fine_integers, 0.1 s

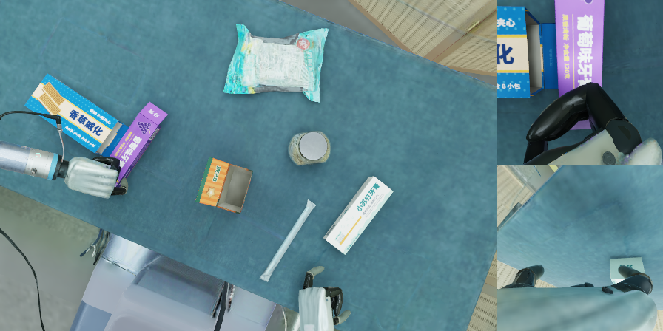R 264 -348 65, 37 -48 -79, 61 77 -18, 97, tips -12 74 131, -25 161 133, -25 77 86, -40 78 73, -56 70 69. L 314 238 30, 13 -2 -99, -20 -98 0, 50, tips 8 87 120, 26 131 143, 32 71 99, 44 75 81, 57 70 67. Camera 407 -81 1086, 5 2 -100, 39 -92 0
26405,-34817,6492,7754,24380,-4930,9746,-1181,7429,13052,-2486,16086,13278,-2539,7702,8604,-4039,7805,7346,-5638,6978,6882,31393,23777,2953,31095,-3066,2086,4957,837,8696,12045,2622,13119,14284,3199,7060,9851,4391,7470,8082,5735,7027,6705

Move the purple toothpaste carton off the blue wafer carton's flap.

26411,-34817,6499,7765,24375,-4930,10239,-1177,7447,13044,-2486,16062,13287,-2539,7702,8604,-4039,7805,7346,-5638,6978,6882,30924,21487,5930,31054,-3096,2060,5,853,8636,12110,2622,13121,14285,3199,7060,9851,4391,7470,8082,5735,7026,6705
